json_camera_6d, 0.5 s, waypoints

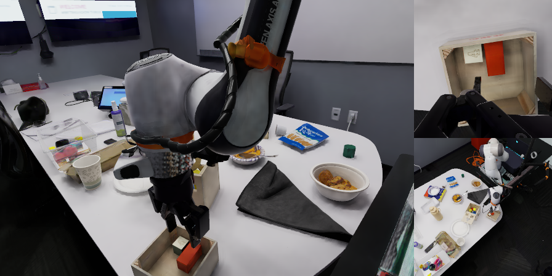R -48 198 480, 11 89 43, 76 21 -61, 66. Camera 483, -8 -90 -42
{"arm": {"position": [-0.048, 0.198, 0.480], "rotation": [0.639, -0.397, 0.659, 0.761, 0.205, -0.615], "gripper": 0.066}}

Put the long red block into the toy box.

{"arm": {"position": [-0.061, 0.221, 0.489], "rotation": [0.601, -0.389, 0.698, 0.794, 0.192, -0.577], "gripper": 0.066}}
